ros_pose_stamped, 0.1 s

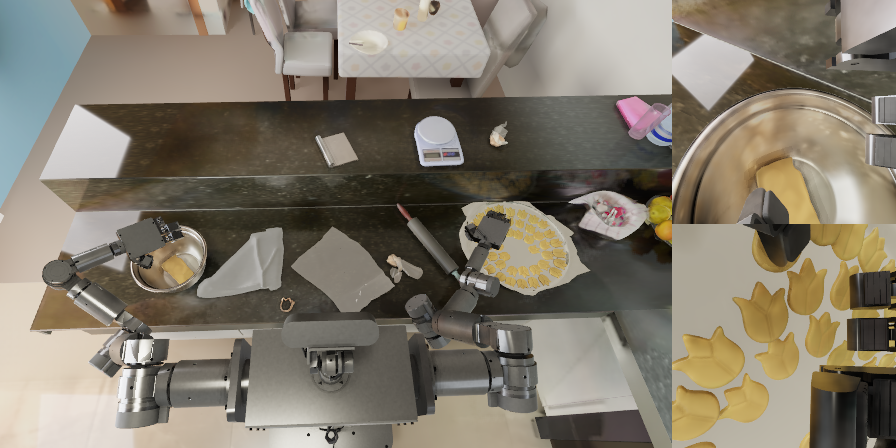R 550 -629 42, 20 -20 -96, -40 87 -27, 39, tips -59 -66 136, -68 -114 135, -44 -130 133, -6 -90 63. L 455 558 195, 13 35 -93, 87 -49 -6, 75, tips -58 71 137, -72 152 129, -52 182 130, -11 105 32. Camera -102 6 1257, 50 -3 -86, -4 -100 2
right_pose: {position: {x: 0.5498, y: -0.6290, z: 0.0422}, orientation: {x: -0.219, y: 0.965, z: -0.123, w: 0.075}}
right_gripper: {position: 0.0394}
right_thumb: {thumb_x: -0.0592, thumb_y: -0.0664, thumb_z: 0.1364}
right_index: {index_x: -0.0682, index_y: -0.1135, index_z: 0.1349}
right_middle: {middle_x: -0.0439, middle_y: -0.1303, middle_z: 0.1329}
right_ring: {ring_x: -0.0057, ring_y: -0.0897, ring_z: 0.0629}
left_pose: {position: {x: 0.4545, y: 0.5583, z: 0.1949}, orientation: {x: -0.850, y: -0.492, z: -0.146, w: 0.120}}
left_gripper: {position: 0.0746}
left_thumb: {thumb_x: -0.0580, thumb_y: 0.0708, thumb_z: 0.1369}
left_index: {index_x: -0.0723, index_y: 0.1523, index_z: 0.1292}
left_middle: {middle_x: -0.0521, middle_y: 0.1817, middle_z: 0.1299}
left_ring: {ring_x: -0.0110, ring_y: 0.1049, ring_z: 0.0324}

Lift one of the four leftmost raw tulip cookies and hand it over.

right_pose: {position: {x: 0.5480, y: -0.6288, z: 0.0464}, orientation: {x: -0.256, y: 0.957, z: -0.126, w: 0.044}}
right_gripper: {position: 0.0423}
right_middle: {middle_x: -0.0438, middle_y: -0.1300, middle_z: 0.1328}
left_pose: {position: {x: 0.4539, y: 0.5582, z: 0.1919}, orientation: {x: -0.851, y: -0.491, z: -0.145, w: 0.122}}
left_gripper: {position: 0.0760}
left_thumb: {thumb_x: -0.0578, thumb_y: 0.0712, thumb_z: 0.1366}
left_index: {index_x: -0.0722, index_y: 0.1519, index_z: 0.1291}
left_middle: {middle_x: -0.0518, middle_y: 0.1811, middle_z: 0.1299}
left_ring: {ring_x: -0.0110, ring_y: 0.1049, ring_z: 0.0323}
